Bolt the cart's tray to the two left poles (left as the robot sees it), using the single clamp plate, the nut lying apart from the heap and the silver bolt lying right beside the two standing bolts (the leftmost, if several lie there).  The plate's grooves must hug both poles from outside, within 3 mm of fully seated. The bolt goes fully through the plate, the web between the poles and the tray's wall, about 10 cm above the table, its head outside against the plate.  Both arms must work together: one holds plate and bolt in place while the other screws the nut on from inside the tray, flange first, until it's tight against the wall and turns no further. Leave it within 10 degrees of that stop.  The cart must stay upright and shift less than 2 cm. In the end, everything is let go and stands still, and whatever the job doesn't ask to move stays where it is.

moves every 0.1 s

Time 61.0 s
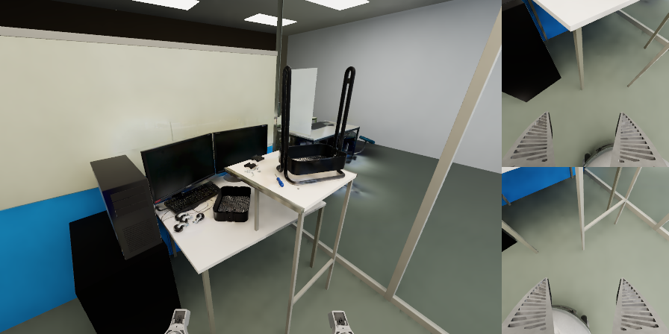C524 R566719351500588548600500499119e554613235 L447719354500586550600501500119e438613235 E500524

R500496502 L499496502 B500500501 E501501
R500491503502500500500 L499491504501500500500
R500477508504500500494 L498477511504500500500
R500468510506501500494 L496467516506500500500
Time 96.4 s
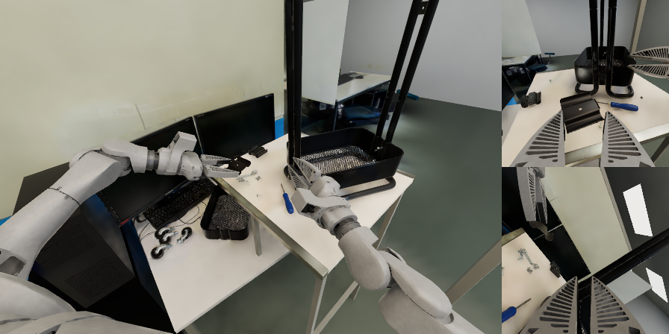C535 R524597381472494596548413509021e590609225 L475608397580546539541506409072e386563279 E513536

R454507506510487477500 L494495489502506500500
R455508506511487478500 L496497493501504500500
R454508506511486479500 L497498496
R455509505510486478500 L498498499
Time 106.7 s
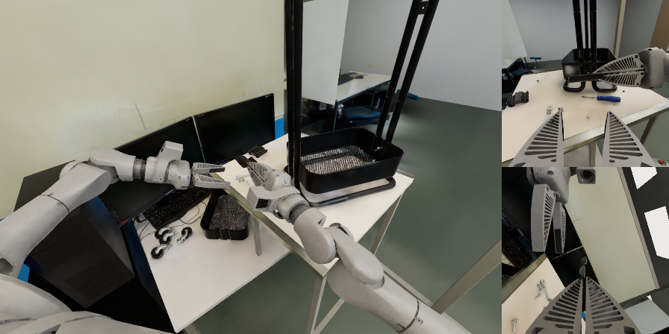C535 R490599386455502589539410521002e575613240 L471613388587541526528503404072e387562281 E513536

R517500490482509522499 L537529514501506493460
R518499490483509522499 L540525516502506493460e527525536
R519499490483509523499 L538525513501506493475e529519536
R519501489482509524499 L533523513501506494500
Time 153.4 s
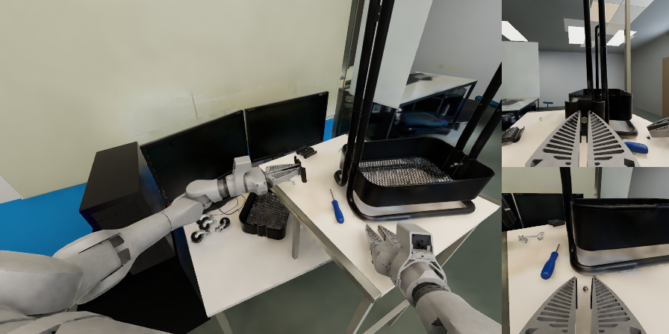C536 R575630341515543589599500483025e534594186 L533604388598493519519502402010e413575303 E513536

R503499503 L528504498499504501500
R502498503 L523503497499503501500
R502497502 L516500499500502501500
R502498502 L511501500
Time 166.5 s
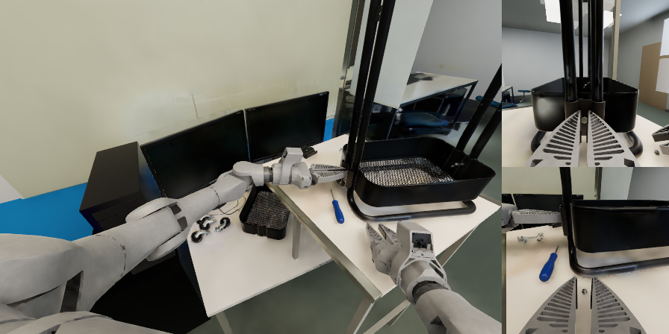C536 R576629342516542589599499483025e535594187 L570609384600507502502500400010e439571318 E513536

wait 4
L501500499
L502500499
L502500500
L502500500
hold
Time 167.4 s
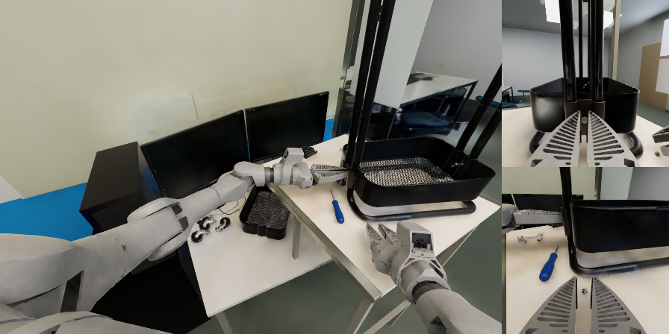C536 R576629342516542589599499483025e535594187 L571609384600507501501500400010e440571318 E513536

hold
hold
hold
hold
L501500500
hold
L501500500
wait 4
L501499500
hold
L502500500
hold
hold
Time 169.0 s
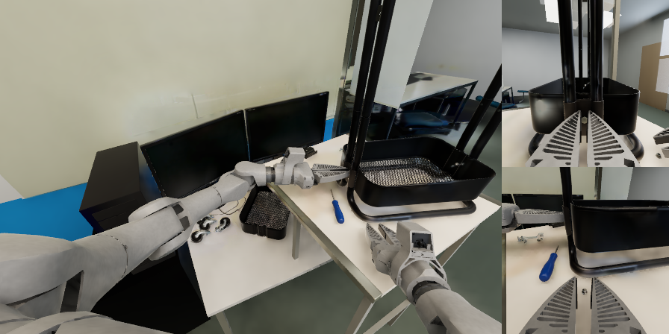C536 R576629342516542589599499483025e535594187 L572609384600507501501500400010e440571318 E513536

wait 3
L500500500500500500505
L500500500500500500505
hold
hold
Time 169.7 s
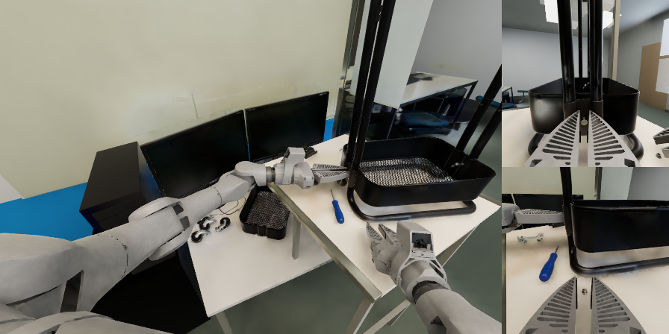C536 R576629342516542589599499483025e535594187 L572609384600507501501500400013e440571319 E513536

hold
hold
R500496500
R500492500
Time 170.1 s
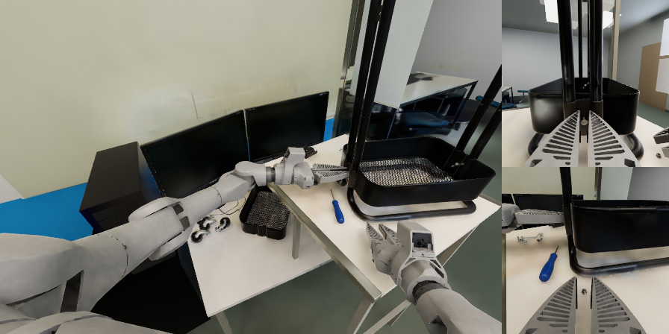C536 R576628342516543589598499483025e535595187 L572609384600507501501500400013e440571319 E513536

R499480500
R498471501
R499459503501497500500
R499452504502495500500
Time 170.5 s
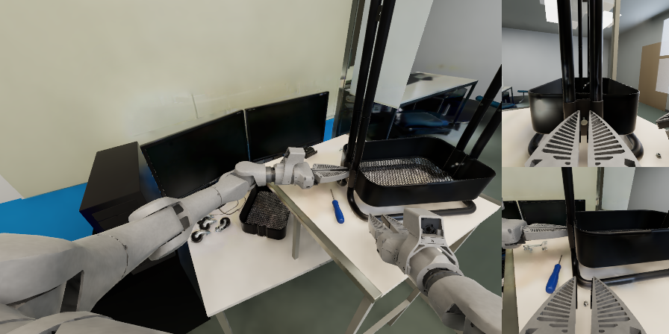C536 R575616342513543590599500485025e538598191 L572609384600507501501500400013e440571319 E513536

R499449508503492500510
R496450512504489500510
R494454520504490499514
R494460526504492499510
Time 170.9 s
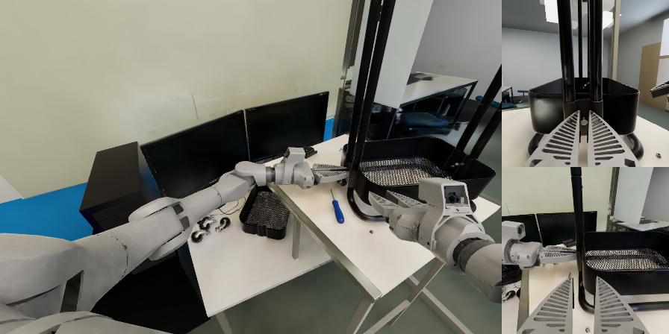C536 R574599348502539592600500498039e548606207 L572609384600507501501500400013e440571318 E513536

R495472534503495500509
R495483539501498500505
R495494536
R498501529
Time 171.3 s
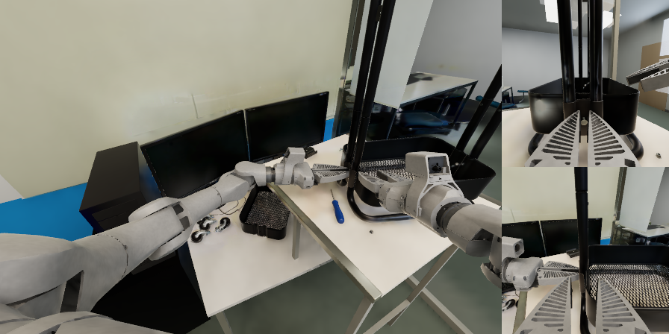C536 R573594361499537593600499502044e553609225 L572609384600507501501500400013e440571318 E513536

R498506525
R498508524
R499506520
R499503515
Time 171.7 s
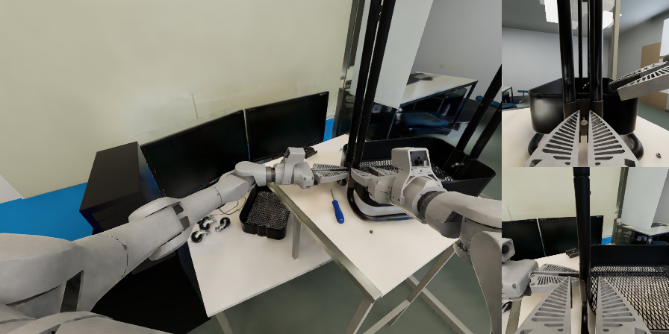C536 R572597370498538592600500502044e552609231 L572609384600507501501500400013e440571318 E513536

R500502510e492499504
R500501507e491499503
R497500504
R499499503
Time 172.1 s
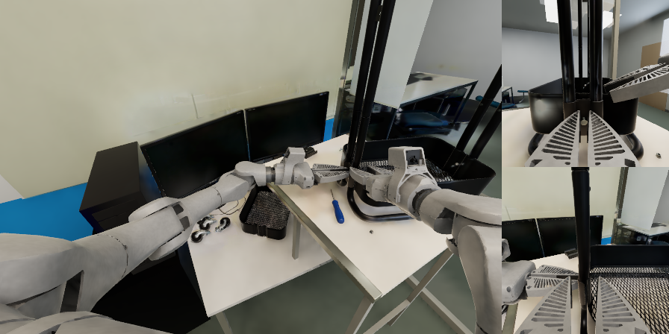C536 R572598372499538592600500501044e550609232 L572609384600507501501500400013e440571319 E513536

R499499502
R499499501
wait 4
R500501503
R500503505
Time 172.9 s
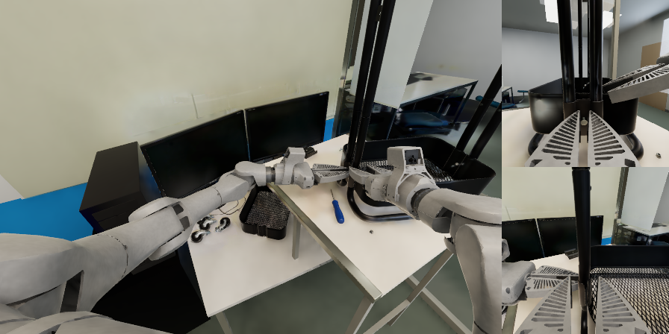C536 R572599373499538592600500502044e549609233 L572609384600507501501500400013e440571319 E513536

R500503506
R500503506
R500503506
R500502505
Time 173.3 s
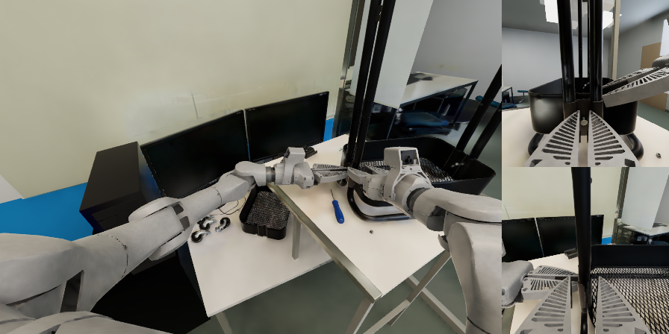C536 R572600375499538592600500502044e549608234 L572609384600507501501500400013e440571319 E513536

R500501505e492498501
R500501505501500500496e491498501
R498501504
R499503503
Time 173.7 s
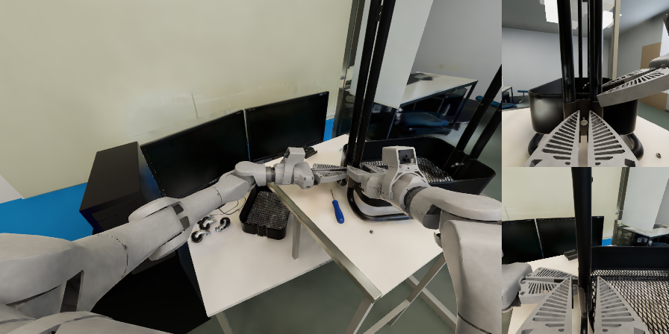C536 R572600377499537593600500502040e547608234 L572609384600507501501500400013e440571319 E513536

R500504502
R501503502
R501502502
R501502502
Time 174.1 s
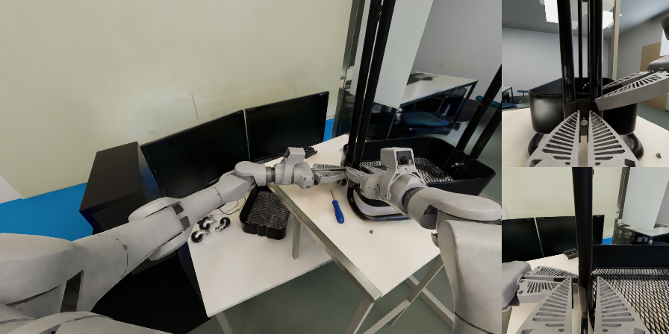C536 R572602378498538593600500502040e546608234 L572609384600507501501500400013e440571319 E513536

R501501502
R501501503
R501500502e493498503
R501500502e493498503
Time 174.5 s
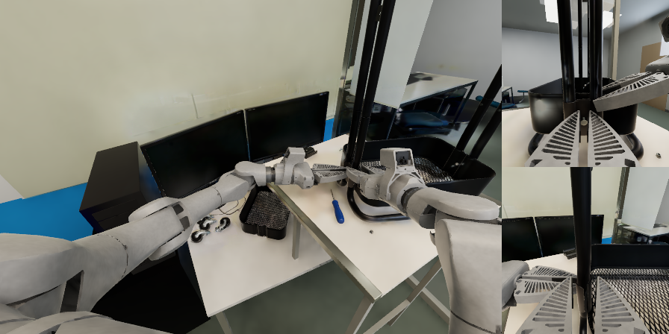C536 R572602378499538593600499502040e545607235 L572609384600507501501500400013e440571319 E513536

R499500503
R500501503
R500500503
R500500503
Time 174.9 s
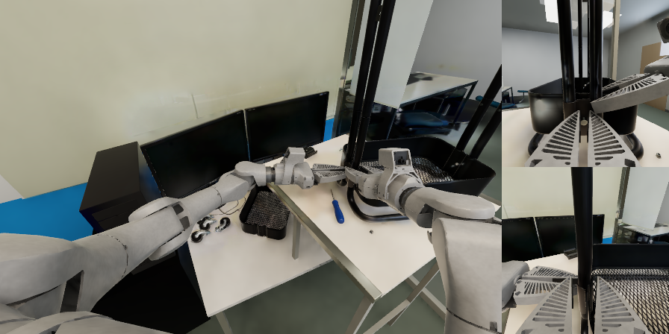C536 R572603379498538593600500502040e544607235 L572609384600507501501500400013e440571319 E513536

R501500502
hold
hold
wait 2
R501499500500501500491
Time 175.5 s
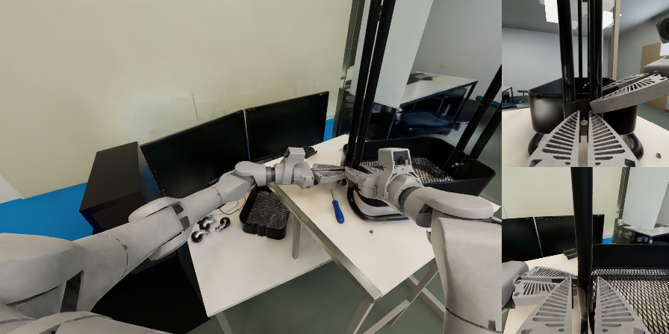C536 R572603379499537593600500501038e544607235 L572609384600507501501500400013e440571319 E513536

R500499500500501500491
hold
hold
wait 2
R500501500500500500496
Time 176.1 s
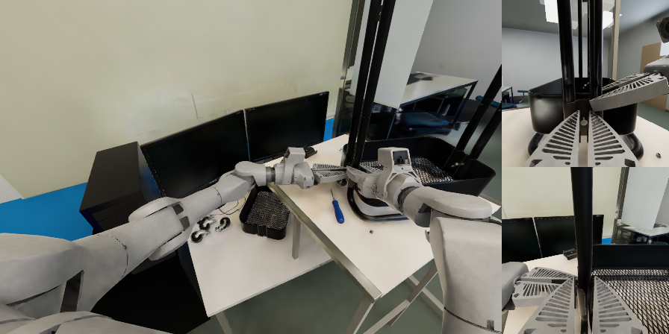C536 R572603380499537593600500501030e544607235 L572609384600507501501500400013e440571319 E513536

hold
hold
hold
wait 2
R500500500500500500495
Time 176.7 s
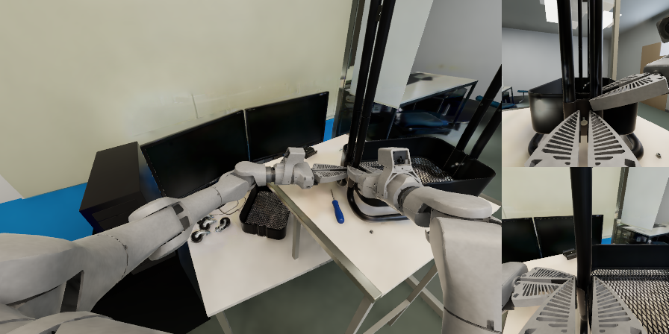C536 R572603380499537593600500501027e544607235 L572609384600507501501500400013e440571319 E513536

R500500500500500500495
R500500500500500500495
R500500500500500500505
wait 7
L497500500
L494500500
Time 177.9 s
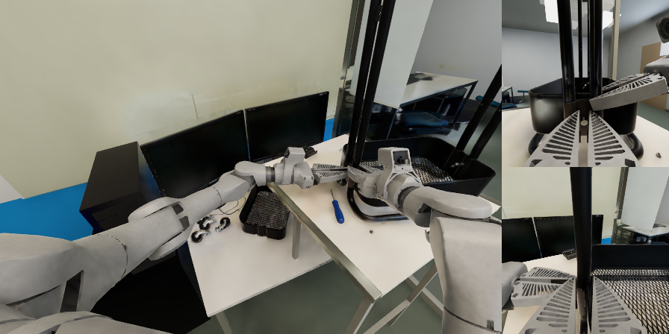C536 R572603380500537593600500501026e544607235 L571609384600507501501501400013e440571318 E513536

L494500500
L494502499
L494502499
L494502500
